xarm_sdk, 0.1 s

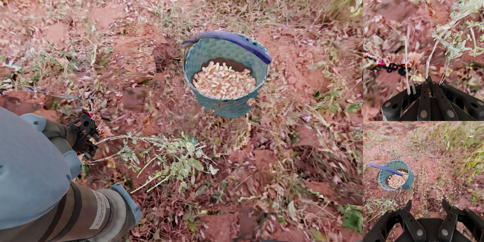R 373 -360 485, 51 2 -86, 2 -100 -1, 88. L 345 391 58, 22 -9 -97, -76 -64 -11, 4. Camera 75 6 813, 47 6 -88, 8 -100 -3
right.set_servo_cartesian([373.0, -360.1, 485.3, -179.1, -30.4, 0.5])
right.set_gripper_position(850)
left.set_servo_cartesian([344.6, 391.4, 57.8, -173.5, -11.9, -51.1])
left.set_gripper_position(40)

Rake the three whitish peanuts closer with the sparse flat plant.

left.set_servo_cartesian([344.2, 391.5, 57.7, -173.7, -12.0, -51.0])
left.set_gripper_position(0)
